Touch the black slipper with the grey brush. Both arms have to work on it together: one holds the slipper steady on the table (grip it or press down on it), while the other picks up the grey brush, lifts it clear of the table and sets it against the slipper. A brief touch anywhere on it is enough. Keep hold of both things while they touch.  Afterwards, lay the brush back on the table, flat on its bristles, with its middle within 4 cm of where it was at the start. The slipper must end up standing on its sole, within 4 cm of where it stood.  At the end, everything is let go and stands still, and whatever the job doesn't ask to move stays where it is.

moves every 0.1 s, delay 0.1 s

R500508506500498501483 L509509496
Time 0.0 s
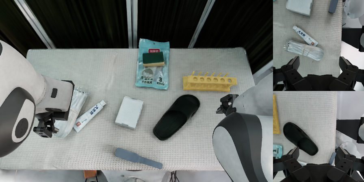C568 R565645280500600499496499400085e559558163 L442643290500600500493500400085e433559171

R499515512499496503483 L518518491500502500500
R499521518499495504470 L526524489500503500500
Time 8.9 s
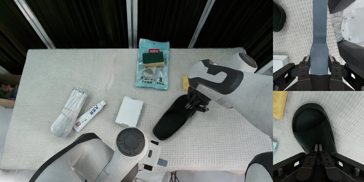C568 R560705316468594486542500409001e562564242 L500699268501600501470501405036e448552211

R501508499 L529504519
R501508499 L529504520
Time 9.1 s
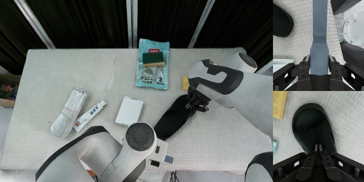C568 R560705316468594486542500409001e562564242 L504699271501600500470501405036e449552214

R500508499 L529503520
R500508499 L529503518
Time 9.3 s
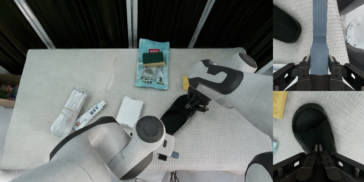C568 R560705316468594486542500409001e562564242 L512700276501600500470501405036e452554223

R501508499 L529504519
R501508499 L528504519
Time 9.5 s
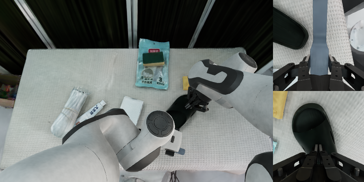C568 R560705316468594486542500409001e562564242 L518700279501600500470500405036e454556228

R501508499 L528506519
R501508499 L526508517
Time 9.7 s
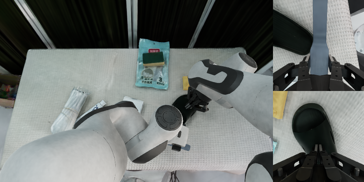C568 R560705316468594486542500409001e562564242 L524701283501600500470500405036e456558234

R501508499 L517507511
R501508499 L511509508
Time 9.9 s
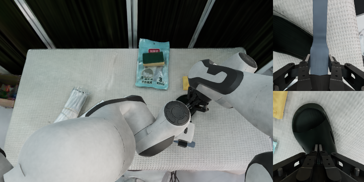C568 R560705316468594486542500409001e562564242 L527703285501600500470500405036e458560237

R501508499 L508511506
R501508499 L510513507
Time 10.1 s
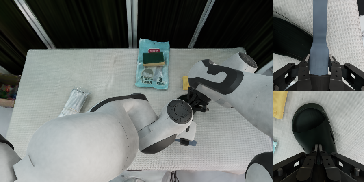C568 R560705316468594486542500409001e562564242 L529705286500600500470500405036e460562240

R501508499 L509512506
R501508499 L505506504
